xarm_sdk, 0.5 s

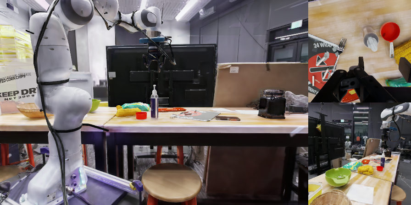R 500 -142 298, 1 0 -100, -22 97 0, 59. Camera -389 -572 237, 89 43 -13, 44 -90 -1
arm.set_servo_cartesian([499.6, -142.4, 298.5, -180.0, 0.6, -167.2])
arm.set_gripper_position(568)

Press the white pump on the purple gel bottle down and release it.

arm.set_servo_cartesian([501.9, -142.3, 296.0, -180.0, 0.3, -167.2])
arm.set_gripper_position(850)
